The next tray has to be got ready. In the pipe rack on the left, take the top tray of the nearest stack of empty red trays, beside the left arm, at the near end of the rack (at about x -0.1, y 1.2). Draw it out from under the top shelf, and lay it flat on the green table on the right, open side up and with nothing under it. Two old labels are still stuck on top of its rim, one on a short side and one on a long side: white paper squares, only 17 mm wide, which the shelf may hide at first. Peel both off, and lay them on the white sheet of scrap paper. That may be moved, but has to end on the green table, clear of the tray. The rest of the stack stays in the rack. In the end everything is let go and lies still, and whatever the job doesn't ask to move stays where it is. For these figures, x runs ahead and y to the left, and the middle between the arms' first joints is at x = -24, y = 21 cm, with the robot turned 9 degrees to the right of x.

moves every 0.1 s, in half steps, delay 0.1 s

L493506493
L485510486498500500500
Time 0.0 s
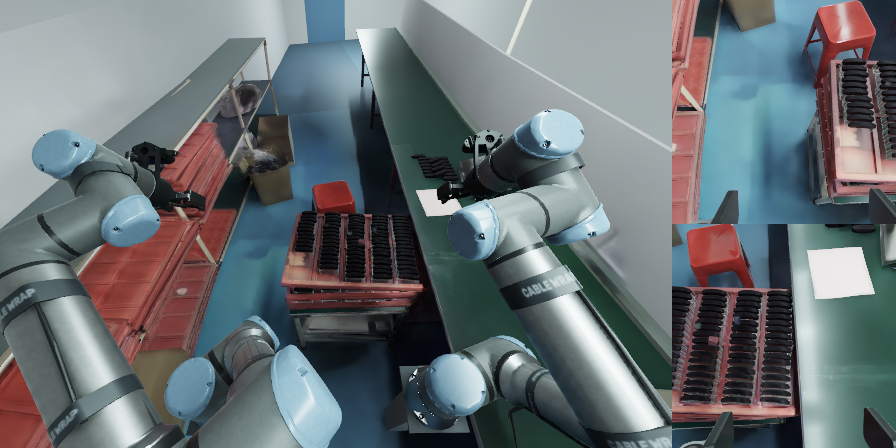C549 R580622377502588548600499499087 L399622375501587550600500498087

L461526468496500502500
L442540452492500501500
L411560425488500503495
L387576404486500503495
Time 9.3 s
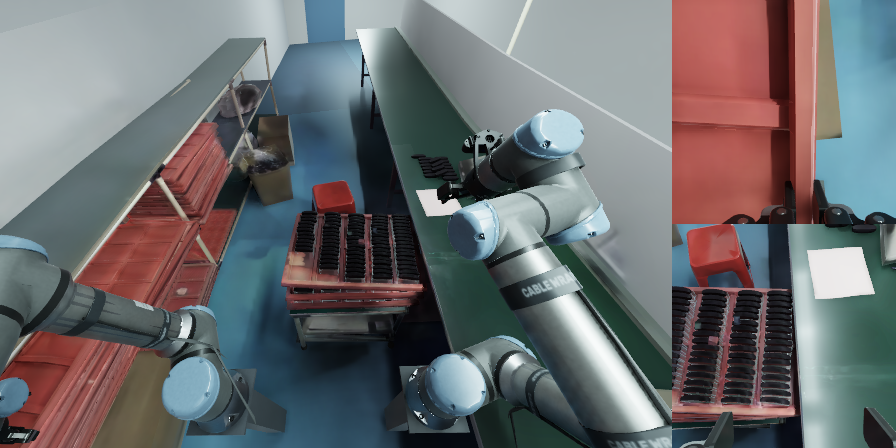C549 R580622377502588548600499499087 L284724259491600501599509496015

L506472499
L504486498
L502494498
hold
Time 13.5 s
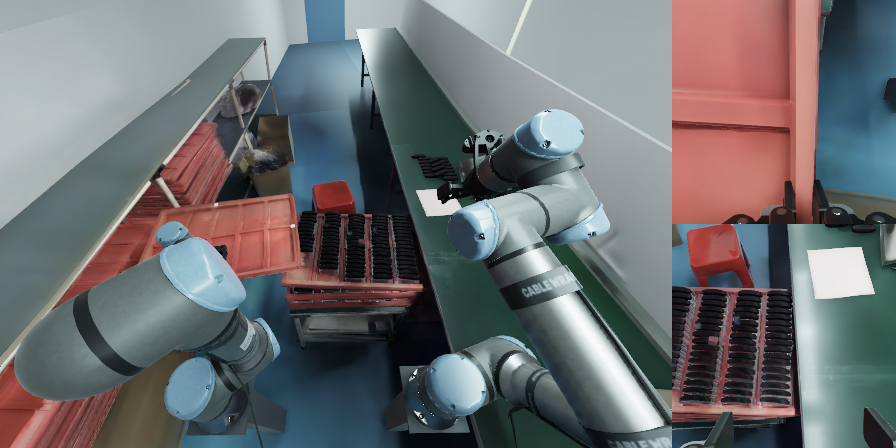C549 R580622377502588548600499499087 L384712372499600510517510402015

L504500504
hold
hold
hold
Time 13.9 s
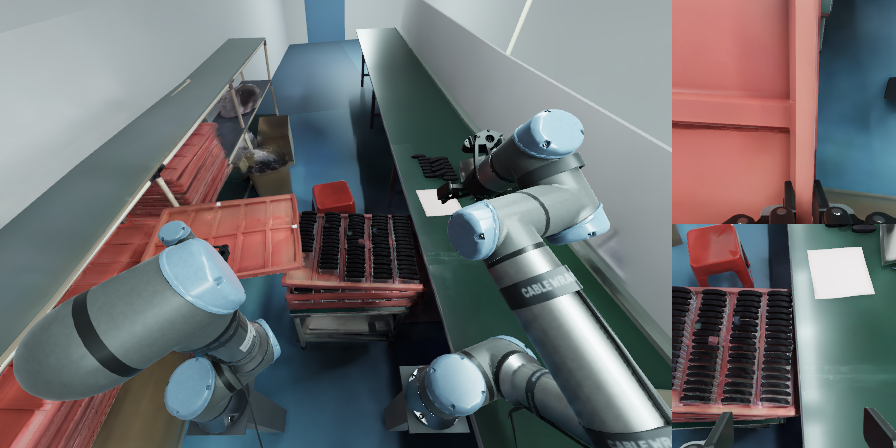C549 R580622377502588548600499499087 L385712372498599510516510402015

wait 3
R507506495498496500500 L510500499500502498490
R511512487498492500500 L522498498500504498490
R527528471494482499494 L554498499500510498490
R539542456492474499494 L587498499500516500490
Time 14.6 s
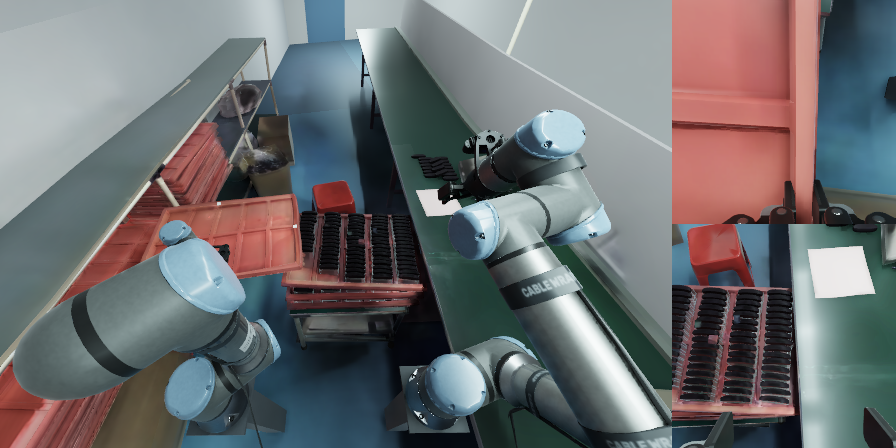C549 R581623376501588547600499501087 L386712373498599510515510402015

R554560437488462499489 L631498497500522500490
R566572424484454500489 L667498496500528500490
R575580415482446500489 L697498495500534500490
R577584411480444500490 L718498495500538500490
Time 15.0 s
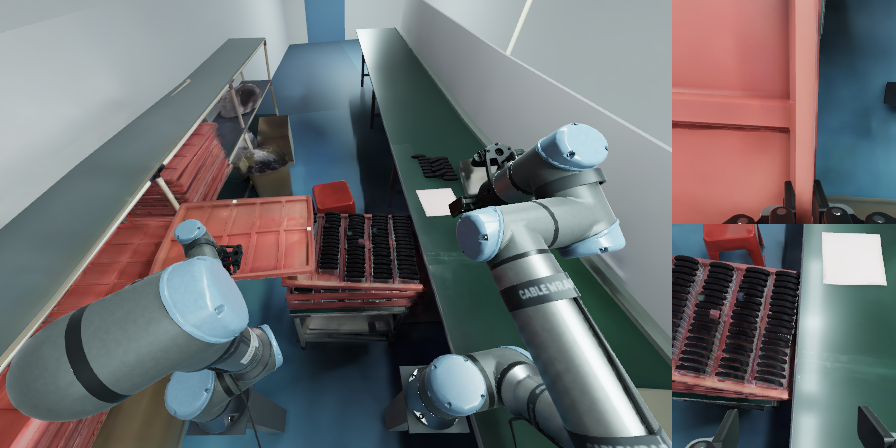C549 R588630368494591542599499517077 L402712373499599510506510401015

R579586409480442500489 L730496495498540500490
R579586409480440500490 L736496493498542500490
R579586409480440500489 L738496493498542500490
R577586411480440500490 L738494495500542500490
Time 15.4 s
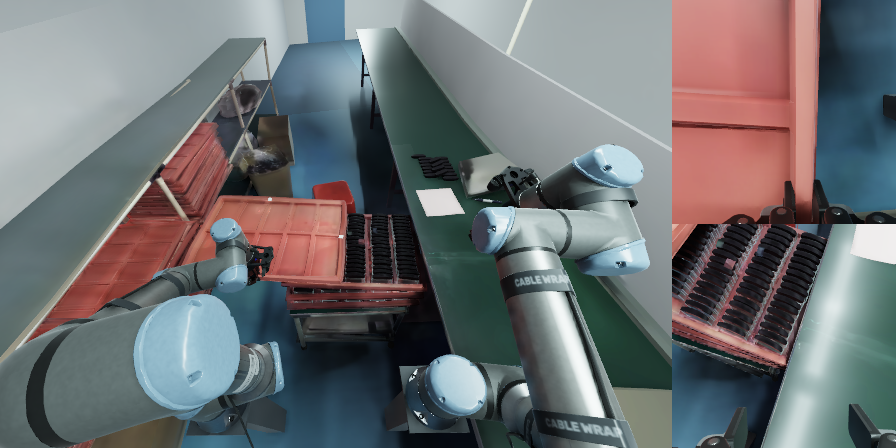C549 R598640358486594531591501541067 L430711373501600510489510401015

R577584411480440500489 L740496496500542500490
R577584411480440500490 L740494496500542500490
R575582411480440500489 L740496496500544500490
R575582411478440500490 L740496496500544500490
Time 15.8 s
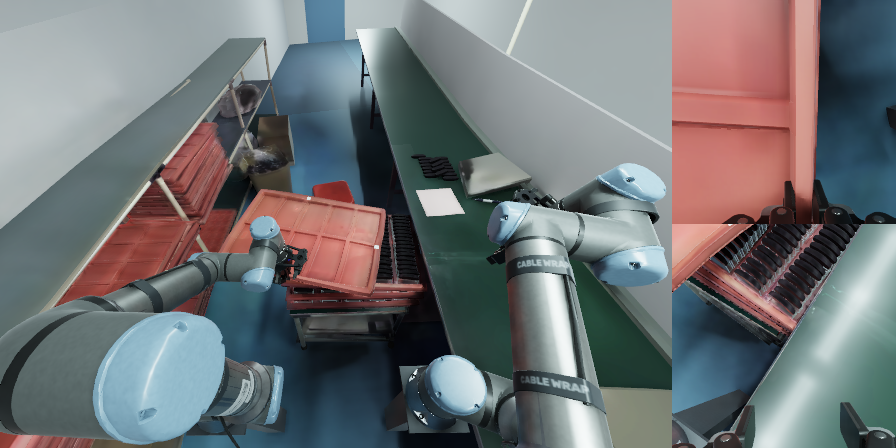C549 R607650347480596519578504562057 L458711373503600509472510405015

R575582411478440502489 L740496496500544500490
R577582411478438500491 L740496496500544500490
R579582411478438500490 L740498496500544500490
R579582411480438500490 L738500495500546500490
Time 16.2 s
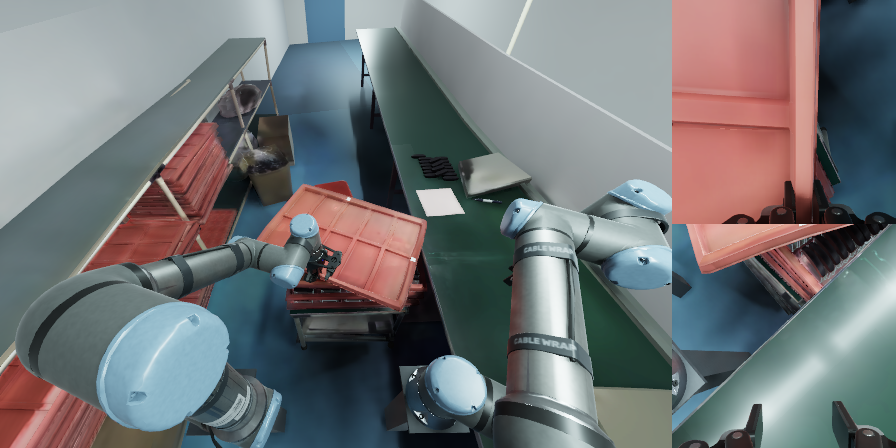C549 R617660337477597504560511579047 L487710373505599509455510412015

R579582411480440500490 L736502495500548500490
R579584409478440500490 L734504495500548500490
R582586408478440500488 L729508497500550500490
R582586406478440500490 L727510496500552500490
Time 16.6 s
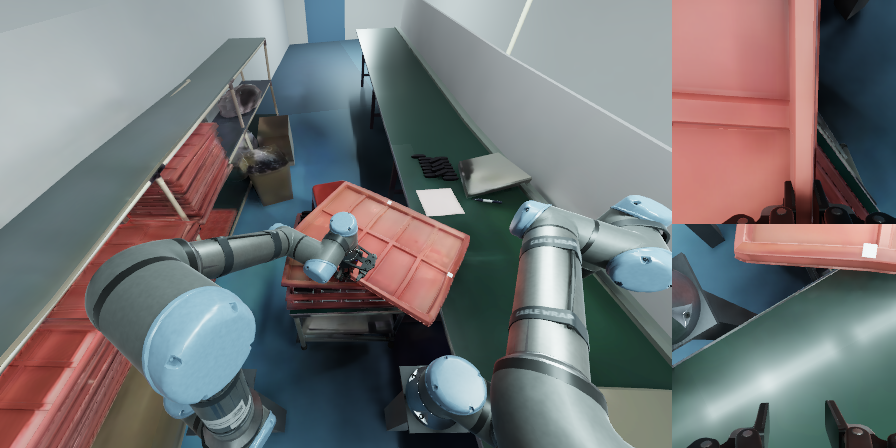C549 R626670326479597490539518590038 L515710373506599508438510422015

R584588404478440500488 L725512498498554500490
R586588404478440500489 L723514498498556500490
R581584410480444500490 L721516500498558500490
R577578415482448500491 L719520500500560500490
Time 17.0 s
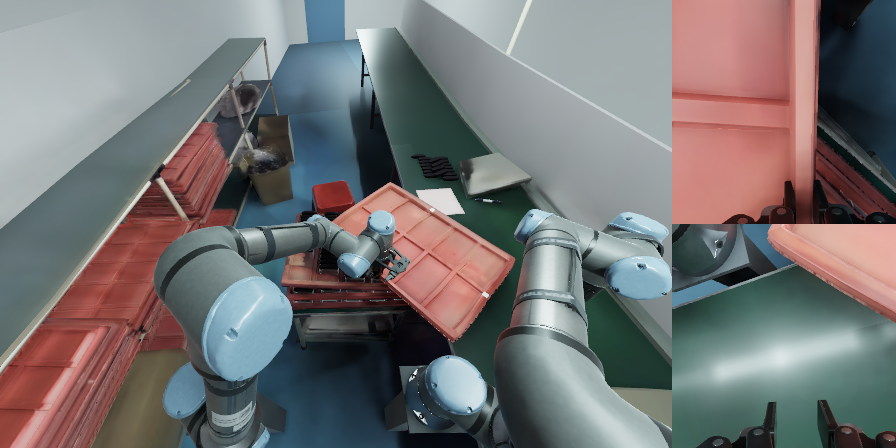C549 R637681315483596477516526595027 L542711374508599506422510438015

R561564432486458501494 L715522499500564500490
R550550447488468501495 L711526501500566500490
R532534463492478501500 L707530502500570500490
R518520478496488500500 L703534502498572502490
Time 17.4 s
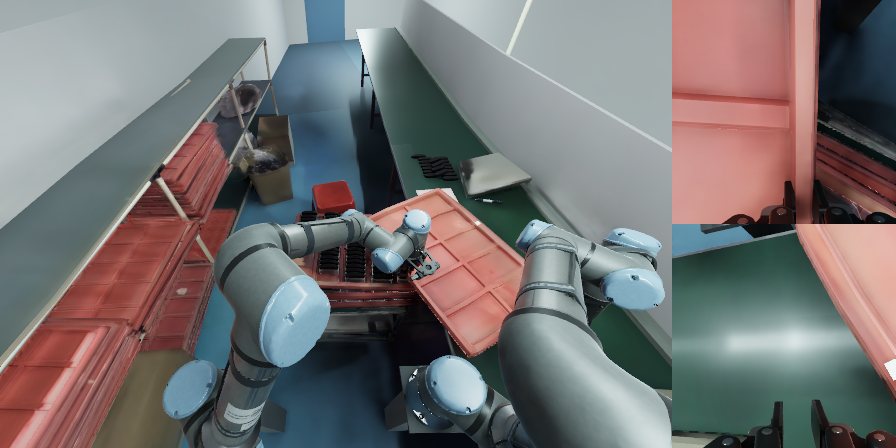C549 R644688307488594469500532595021 L568714374509599504409510461015

R509512487498494500500 L682536504498570502490
R505506494 L663536502498564502490
R502504496 L624530502500552500490
L592524501500540500490
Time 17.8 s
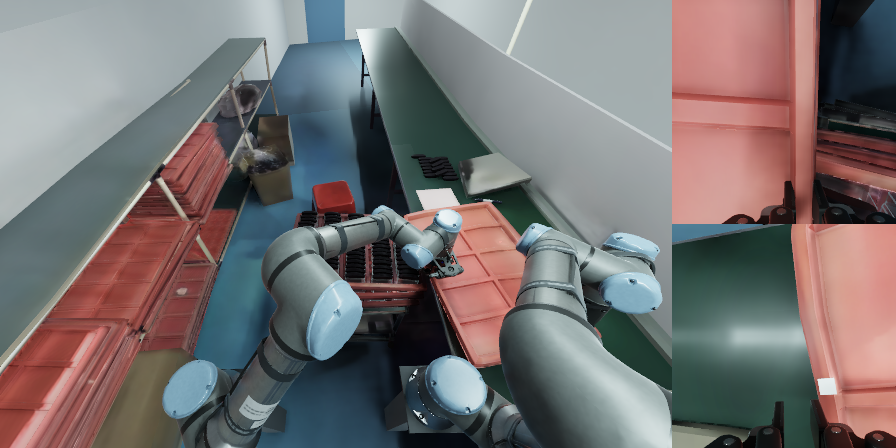C549 R645689306489594468497532595021 L590718375509600501401509488015

L558516500500526500490
L534510499500516500490
L518506498498508500490
L508504499
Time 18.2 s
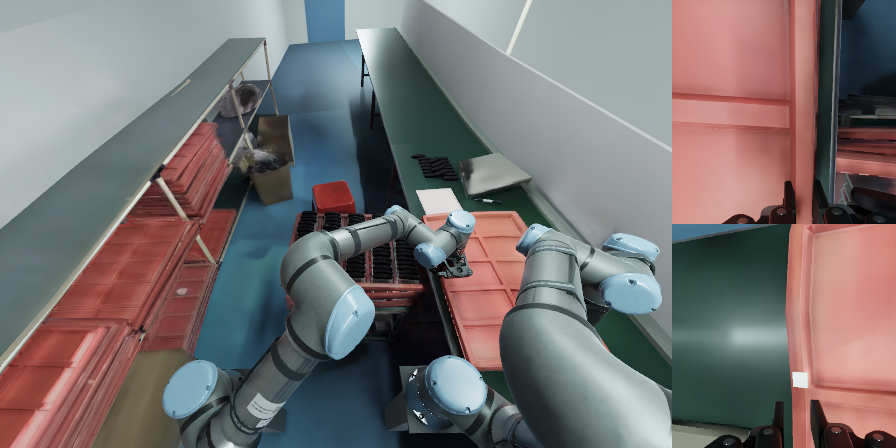C549 R645689305489594467497532595021 L596720375510600500400510498015

L504502498
hold
hold
hold
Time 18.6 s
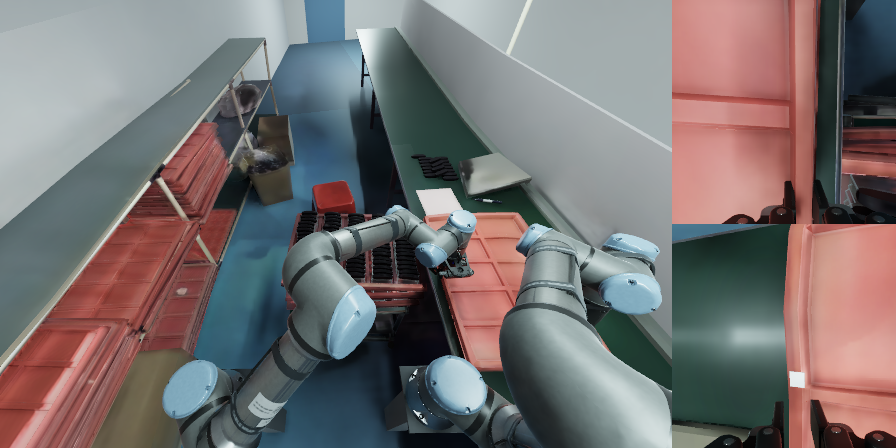C549 R645689305489594467497532595021 L597720375510600499400510499015

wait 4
L498504500
L498508500
L498518500
L498528500
L500534500
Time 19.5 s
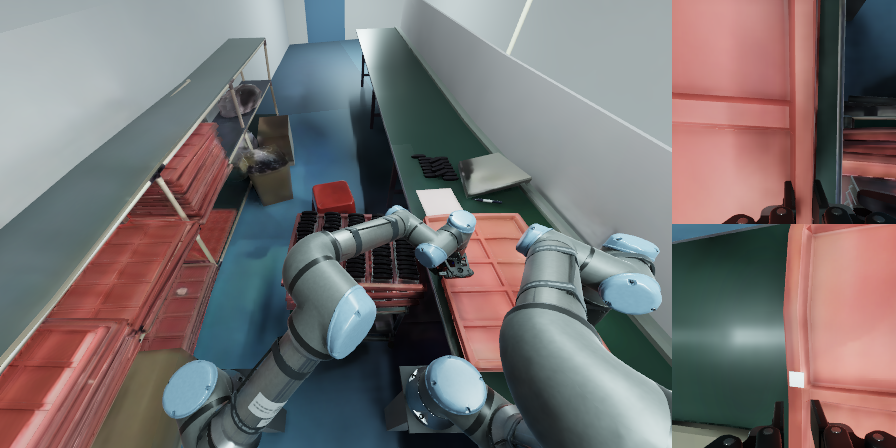C549 R645689305489594467497533595021 L597721375510600499400510499015

L500536500
L500532500
L500526500
L498520500
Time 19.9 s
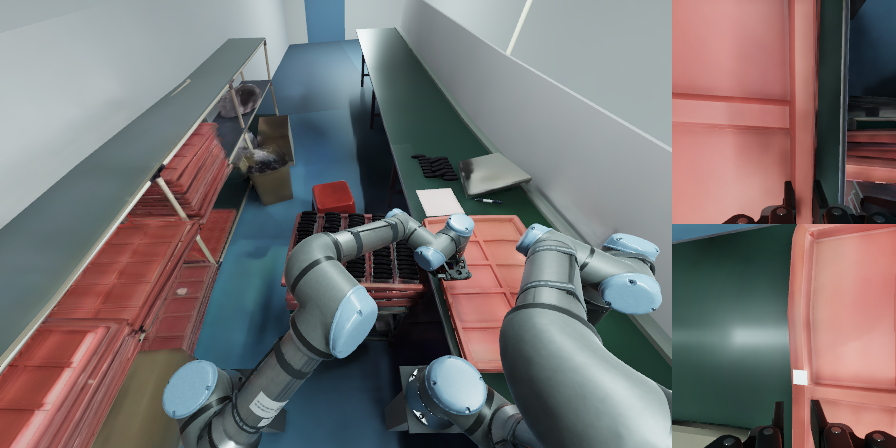C549 R645689305489594467497532595021 L597725375510600499400510499015

L498514500
L498510500500500500529
L498506500500500500529
L498504500500500500529
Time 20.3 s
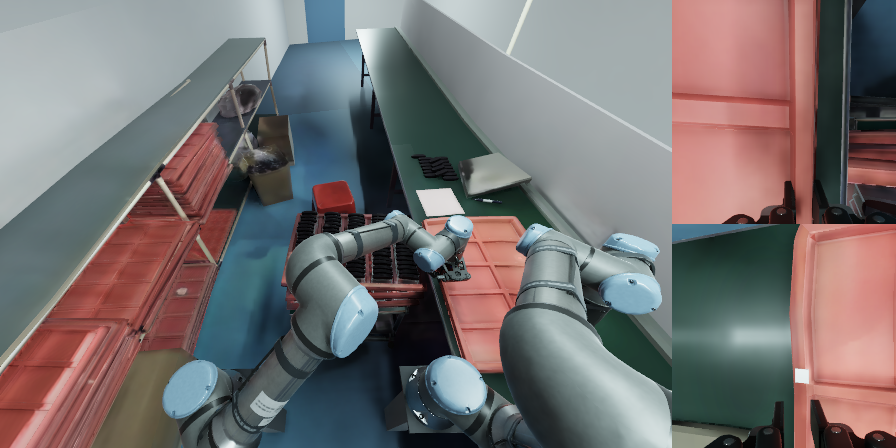C549 R645689305489594467497532595021 L597726375510600499400510499015

L500504500500500500529
L498502498500500502522
L500502498500500502507
hold
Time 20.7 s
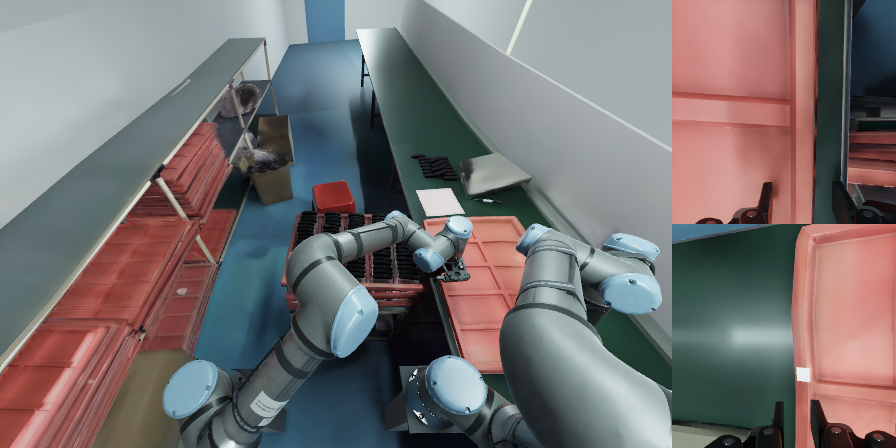C549 R645689305489594467497532595021 L597726375510600499400510499044

hold
hold
hold
hold
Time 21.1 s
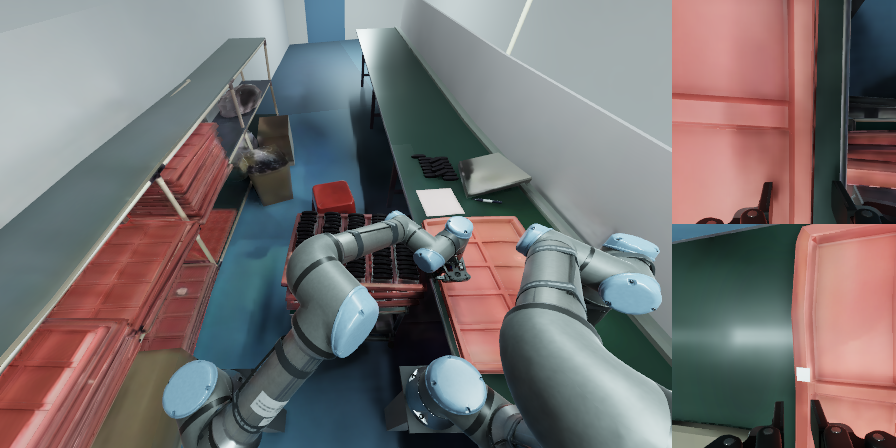C549 R645689305489594467497532595021 L597727375509600499400509499043

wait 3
L498488502
L498476502
L494442501
L492408501
L452390501500494500500
L413384503500488502500
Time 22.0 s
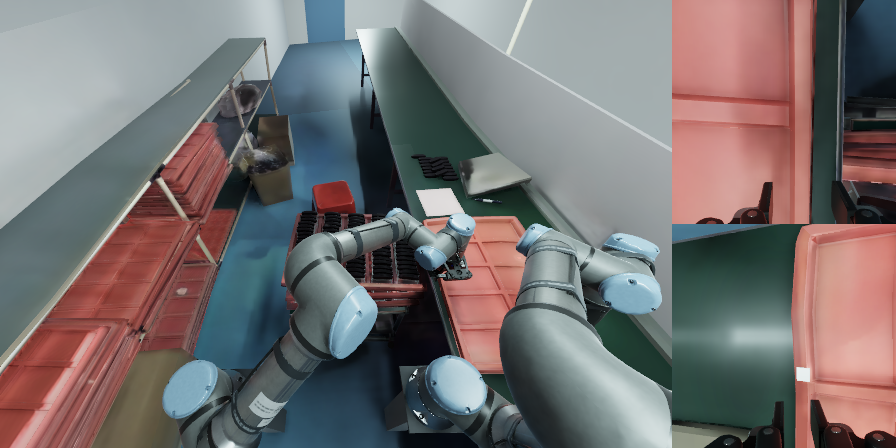C549 R645689305489594467497532595021 L596720375509600499400509499043

R500506500 L363402503500480504505
R500512500 L323424501499474506505
R500530498 L299442500499470506508
R498548496 L285452499499468506508
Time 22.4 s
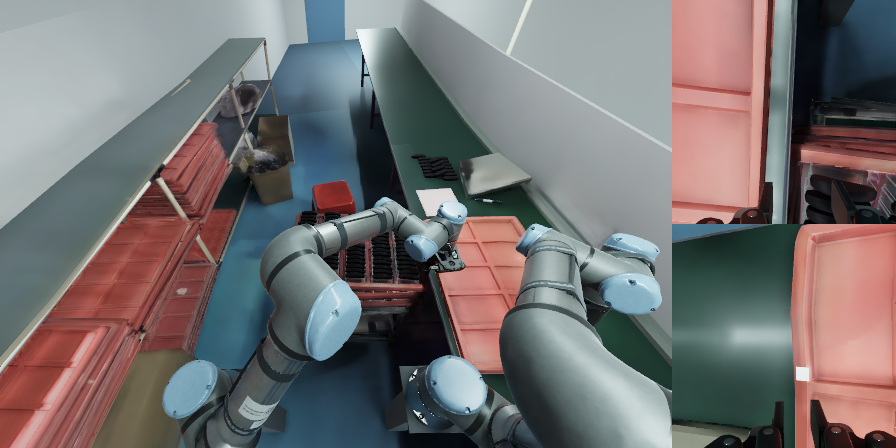C549 R645690306489594468497532595021 L580709375507600500401507491047

R499568494 L277458498499466508507
R499584492 L275462498499466508506
R499588490498498502500 L275464498499466508507
R499586490 L277466498499466508505
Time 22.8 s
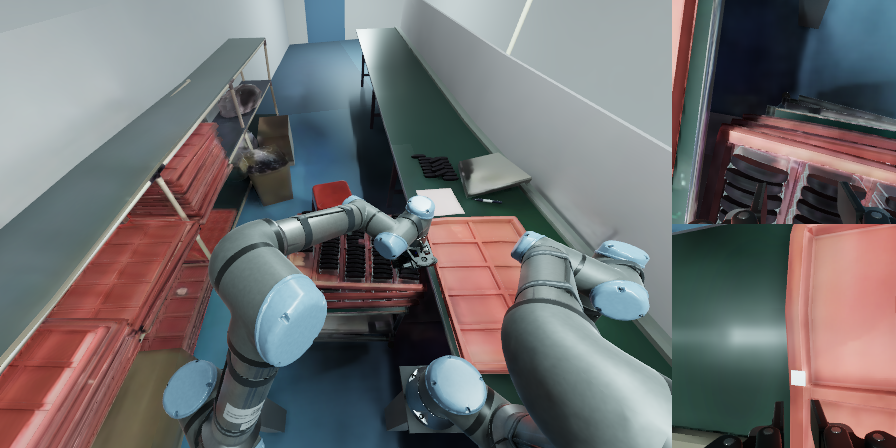C549 R645698305489594468497532595021 L553704375504600500403504477053

R499572492 L295470498499470508506
R499556494 L315472498499472506505
R498538496 L356478498500478504500
R498524496 L390484497500482504500
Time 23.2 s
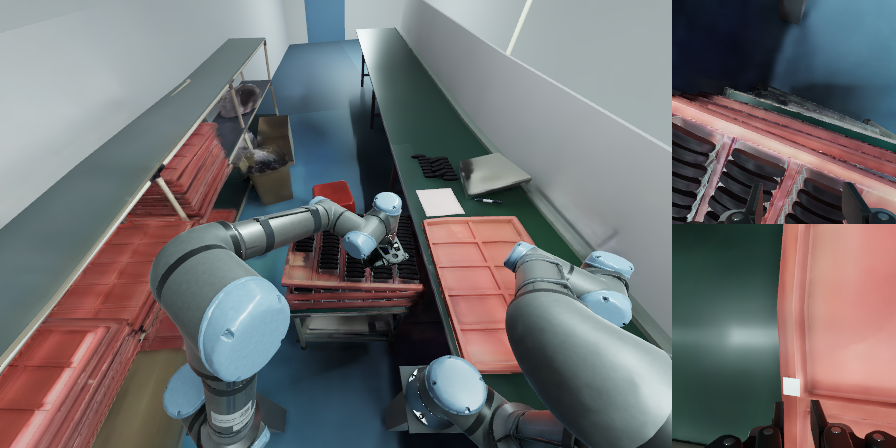C549 R645706304489594467496533594021 L530700375501600500406501465058

R500514496 L428488497500488502500
R500508496 L456494498500494502500
R500504498 L476496500
L486498499
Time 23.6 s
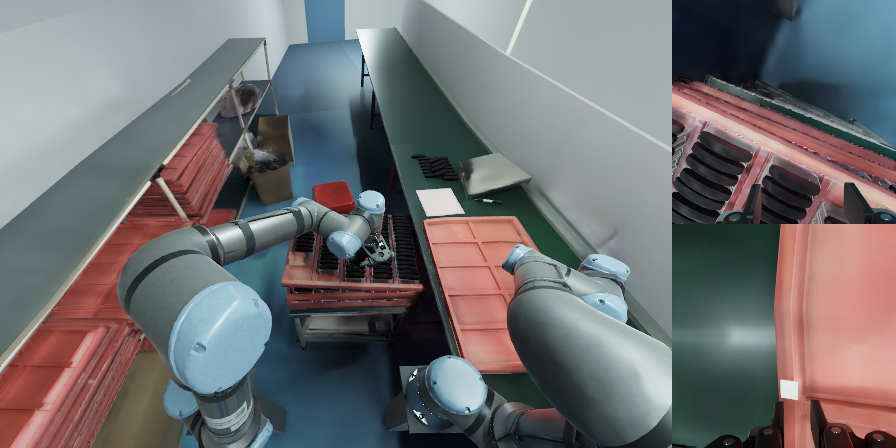C549 R645708304489594467496533594021 L522699375500600500408500461059

L492498499
L496498500
hold
hold
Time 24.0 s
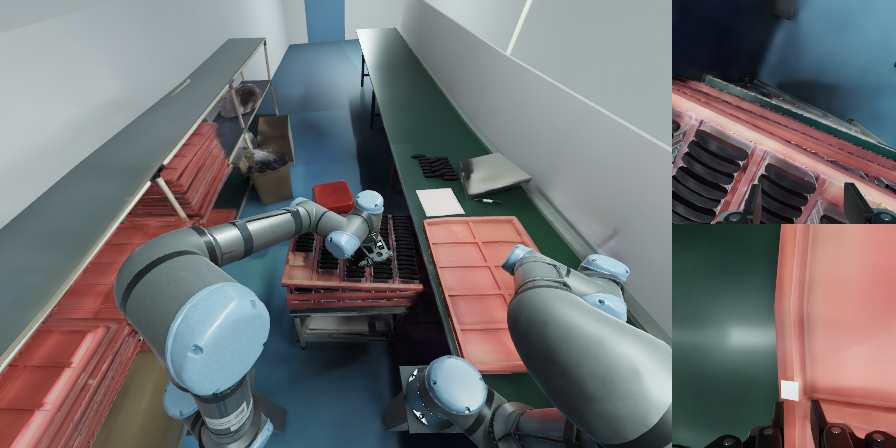C549 R645708304488594467496533594021 L521699375500600500408500461059

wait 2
R500500500496500500500
R500502500492498499500
R500508498480498498500
R498514498470496499500
R498522496454494499500
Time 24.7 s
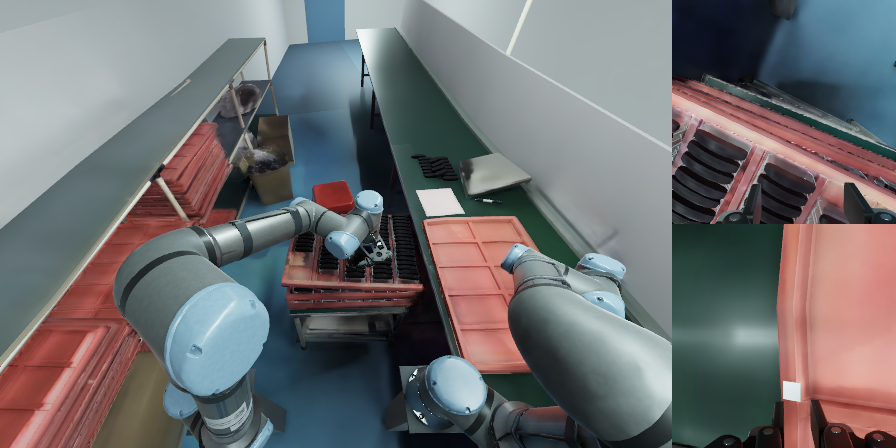C549 R645708304489592462496538592021 L521699375500600500408500461059

R499528494442492500500
R499532494432492499500
R499534492426490499500
R499532494430492499500
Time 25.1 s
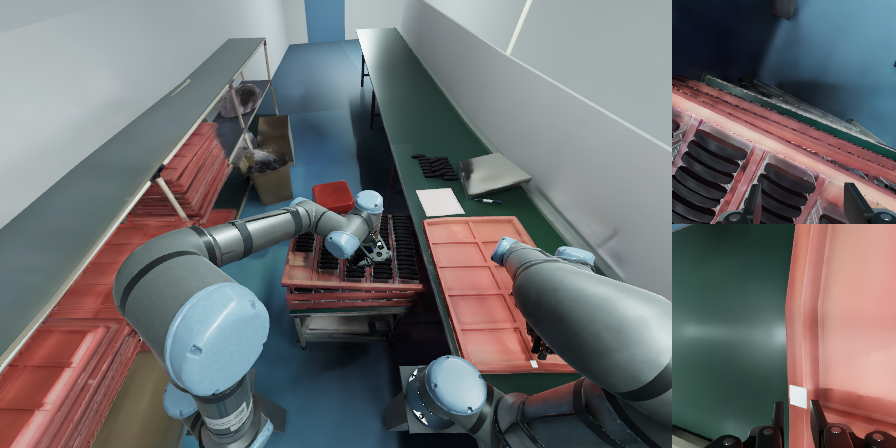C549 R645712303490579440493560580021 L521699375500600500408500461059

R499528494436492500500
R498522496450494499500
R500516498462494500500
R500510500476496500500
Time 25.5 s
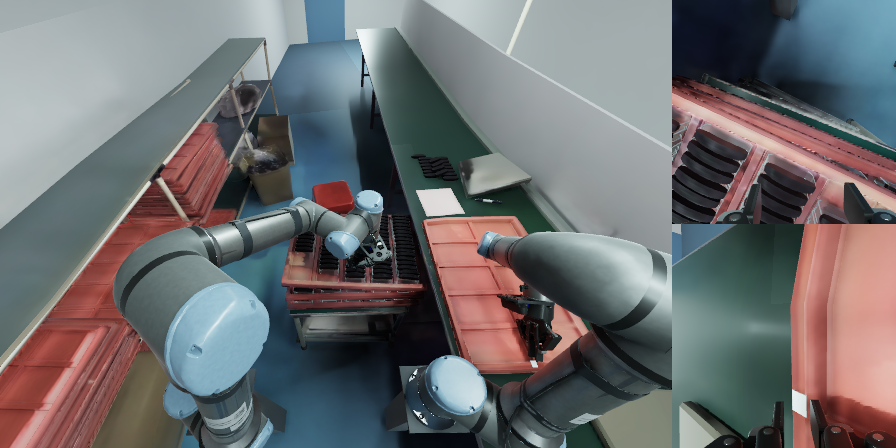C549 R644715302492562422491578562021 L521699375500600500408500461059

R500506500486498501500
R500504500492498499500
hold
hold
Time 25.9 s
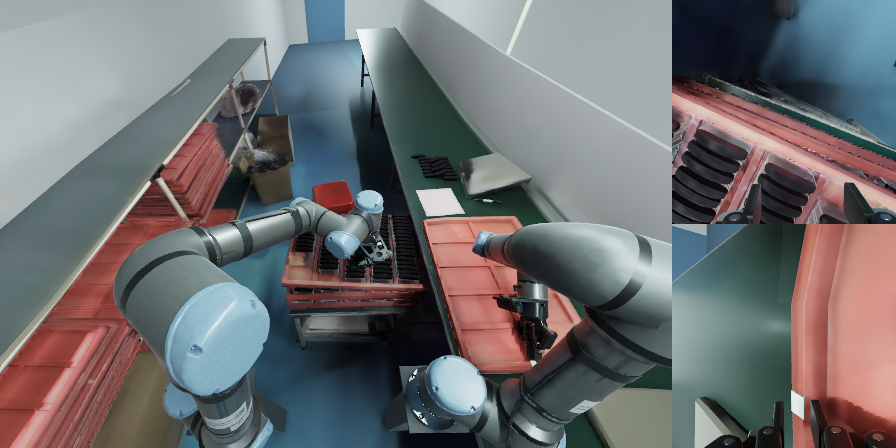C549 R644716302493557418490581557021 L521699375500600500408500461059

hold
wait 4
R500502498
R498504496
R499508492
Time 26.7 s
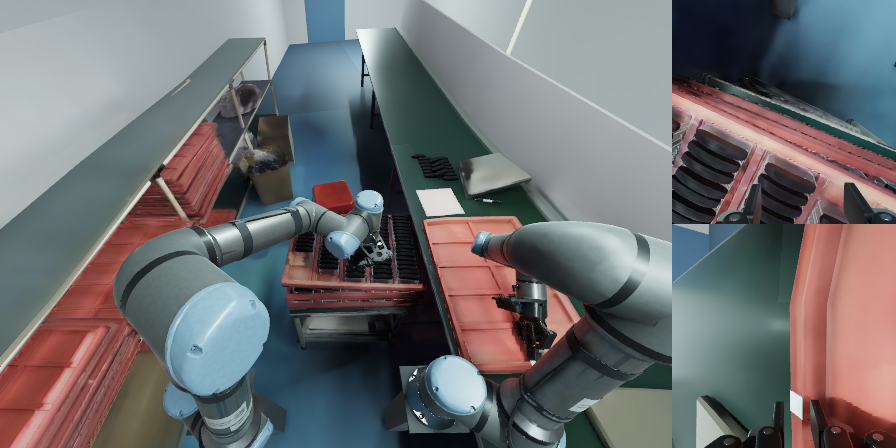C549 R644716302494556418490582557021 L521699375500600500408500461059

R497510490
R497508490
R499508492
R499506494
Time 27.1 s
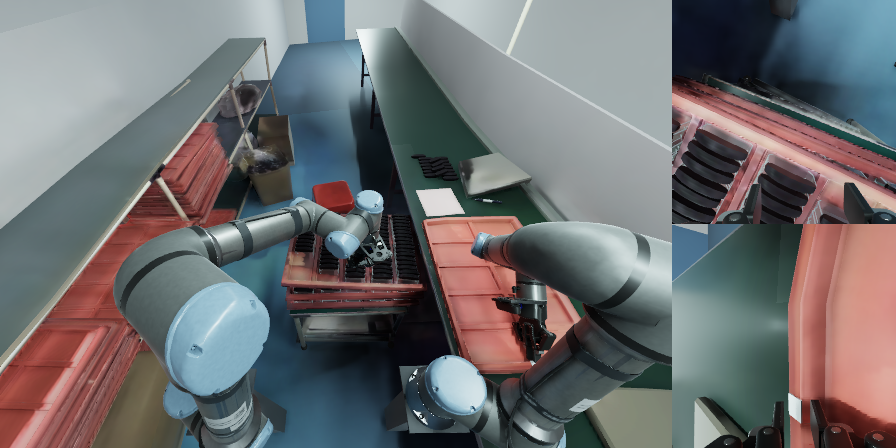C549 R644717301494557418490582557021 L521699375500600500408500461059

R498504496
R500502496500500502494
R500502496500500502494
R500502498500500502494
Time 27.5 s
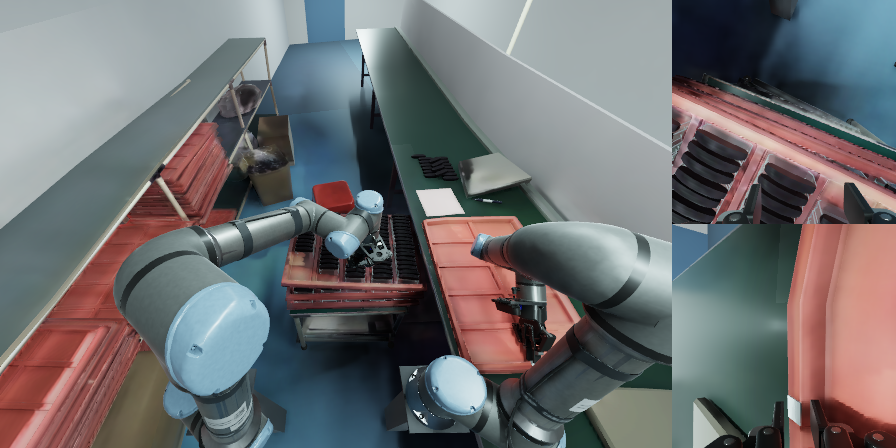C549 R644717301494557418490582557021 L521699375500600500408500461059

hold
R500500500500500500483
R500500500500500500485
R500500500500500500485
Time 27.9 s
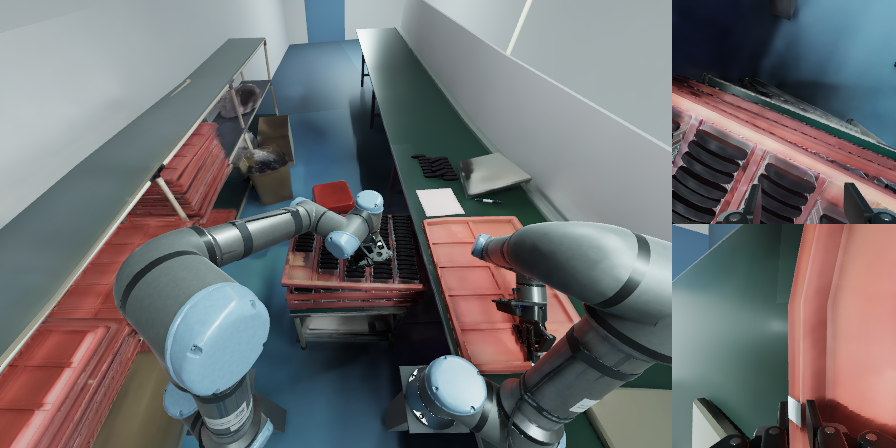C549 R644718301493557418490582557015 L521699375500600500408500461059

R500498500500500500485
R500496502
R500492504
R501480506
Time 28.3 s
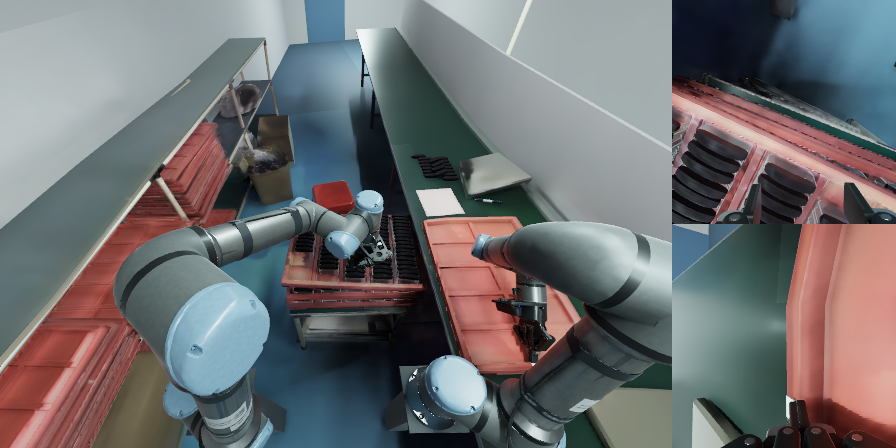C549 R644718300493556418490582557001 L521699375500600500408500461059

R501470508
R501464508
R501462506
R502472504
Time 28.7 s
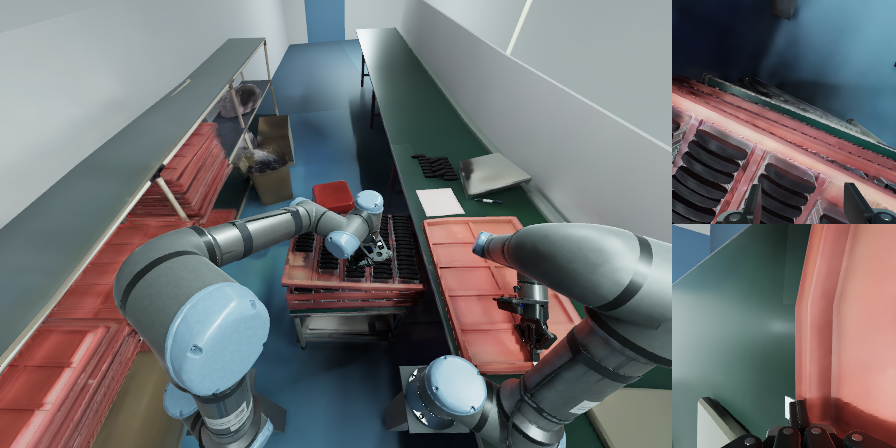C549 R644714301493556418489582557001 L521699375500600500408500461059

R502480502
R500488502
R500494502
R500496502
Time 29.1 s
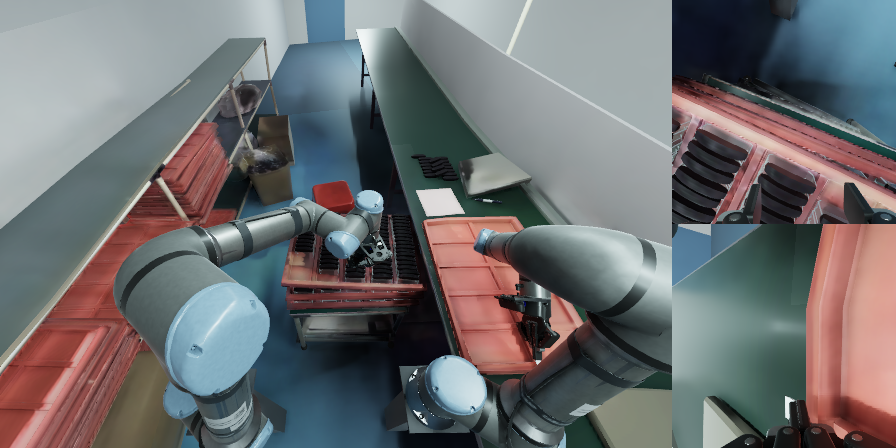C549 R644712301493556418489582557001 L521699375500600500408500461059

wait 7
R499498510502498500498
R498496520502496500498
R495490552506488503498
R490484581510480505498
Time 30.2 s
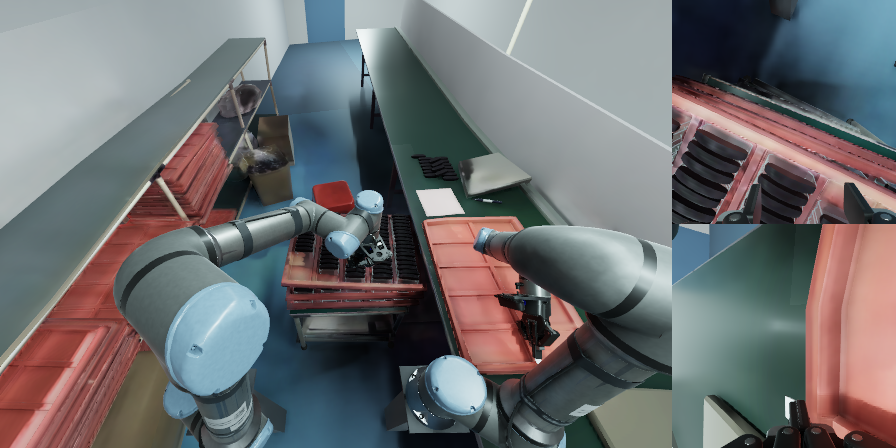C549 R644711303494557418489581557001 L521699375500600500408500461059

R484478625515470508498
R480474661519462510498
R475474692521456510498
R471476714523454512498
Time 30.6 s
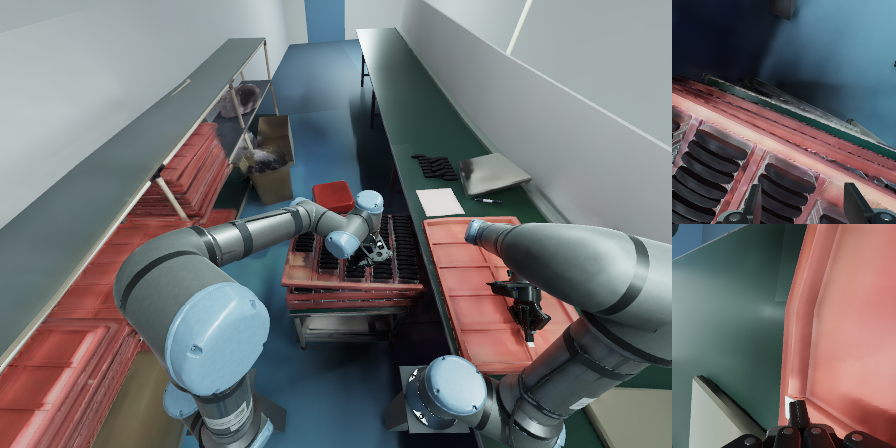C549 R643709319502562422479577561001 L521699375500600500408500461059

R467484730523452512498
R466490738523452512498
R466496744523452512498
R466500746521452512498
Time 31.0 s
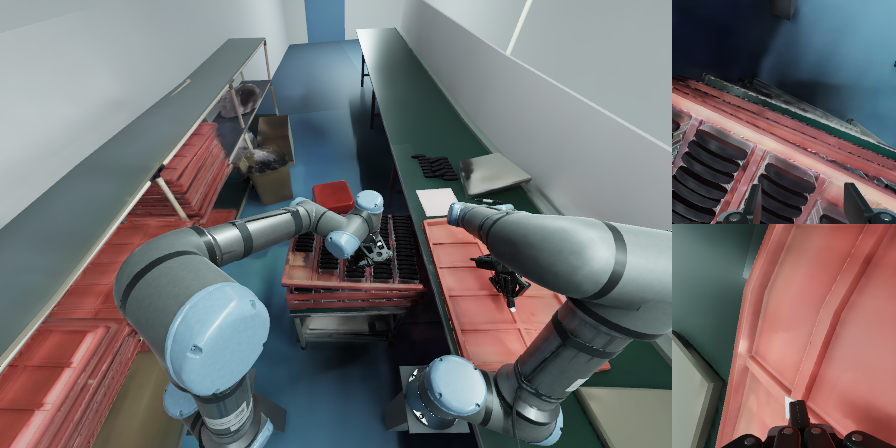C549 R639707346514570430464569562001 L521699375500600500408500461059

R465502748521452512498
R463504748521452512498
R465504748523452512498
R465504748523452510498
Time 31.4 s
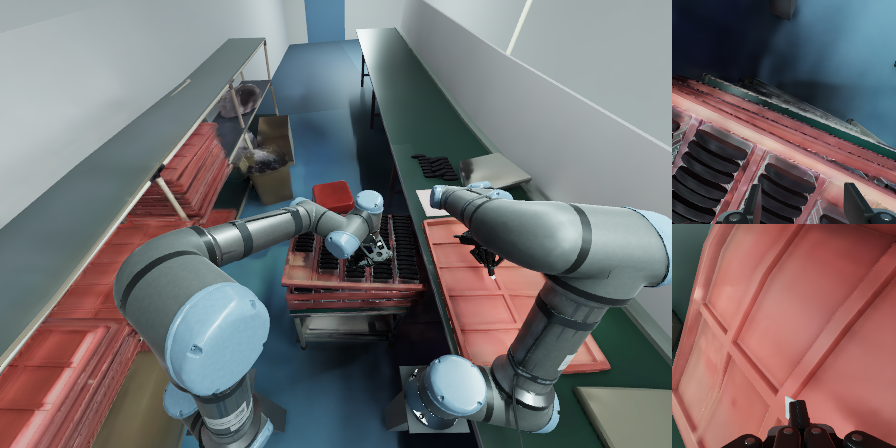C549 R635707376523577441448561559001 L521699375500600500408500461059

R465504748523452510498
R465504750523452510498
R465504750523452512498
R465504750523452512498
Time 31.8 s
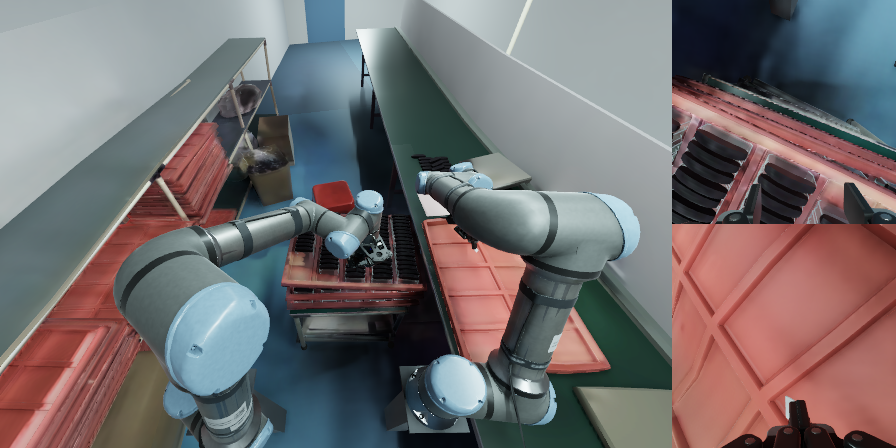C549 R631707406530584454434553553001 L521699375500600500408500461059

R465504750523452512498
R465504748523452510498
R465504748523452510498
R465504748523452510498
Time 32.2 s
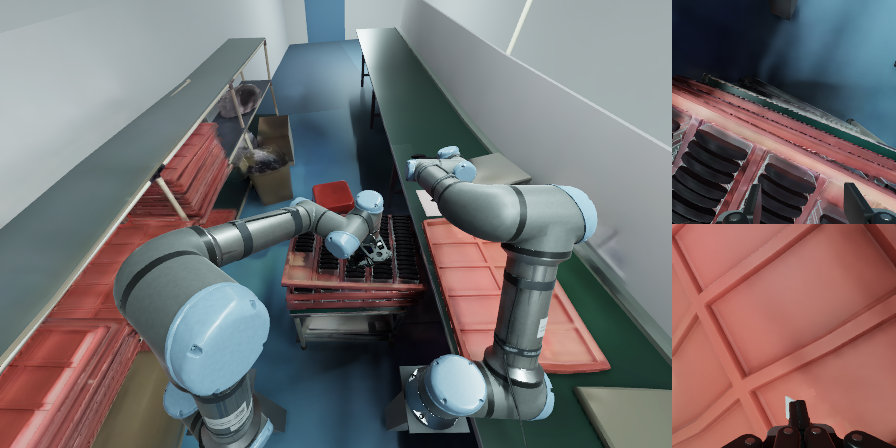C549 R627707436533589469422544544001 L521699375500600500408500461059

R466508746521454510498
R466512744521454510498
R471538716517462508498
R473564690513468507498
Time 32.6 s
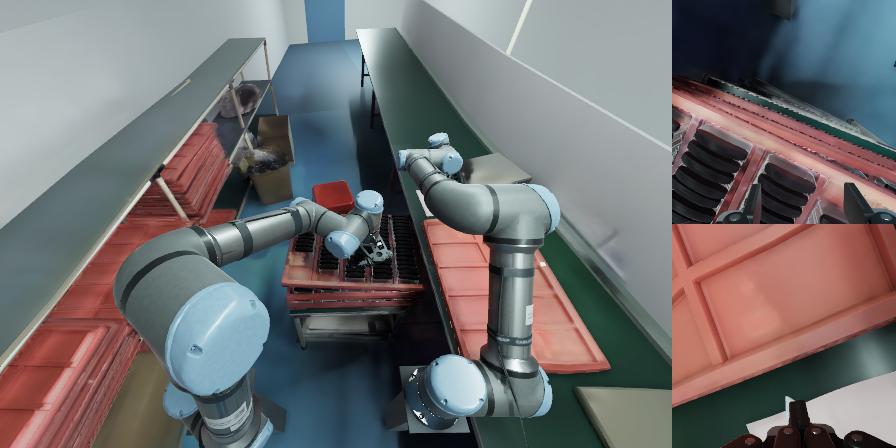C549 R623708466534593484413537532001 L521699375500600500408500461059

R480586643510478505498
R486600601506486503498
R492590562502492502498
R494578536
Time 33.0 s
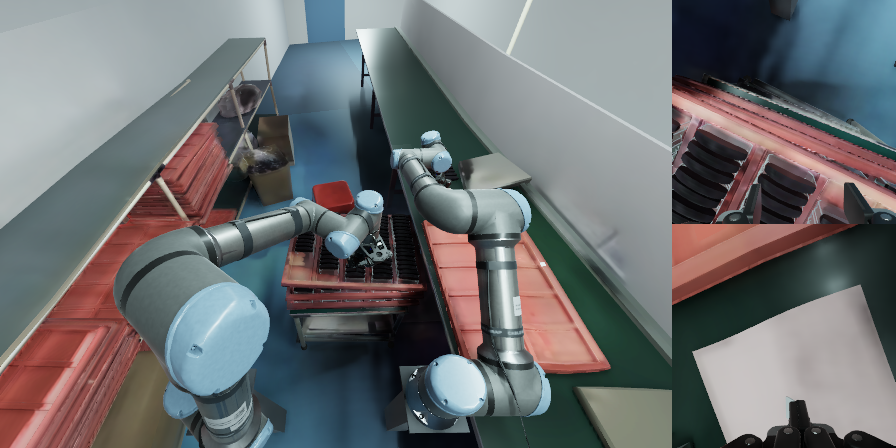C549 R621717482533594491410534526001 L521699375500600500408500461059

R498554518500498500519
R499536508500500500519
R500522504500500500519
R500514500500500500519
